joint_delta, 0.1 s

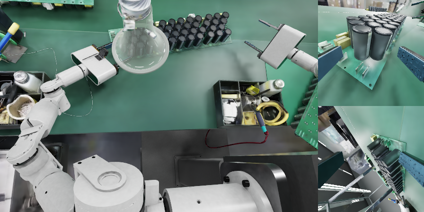R joints -22 67 -25 -77 -39 29 -109, 620 -209 103, 77 53 -36, -56 28 -78, 94. L joints 58 52 -25 -41 5 -50 -57, 536 396 42, 61 -73 -30, -73 -67 13, 94. Camera 94 369 809, 25 -16 -96, -5 -99 15

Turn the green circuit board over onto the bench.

R504525470539428457411500
